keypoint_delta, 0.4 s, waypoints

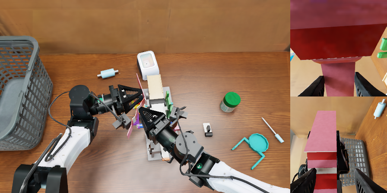R -14 602 262, -69 4 72, 2 100 -3, 52. L -27 584 325, 96 -1 28, 1 100 1, 39. Camera 866, -1 88 48, 100 1 0

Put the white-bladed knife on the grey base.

R498488507500494497497485502 L500500500500461499500539500
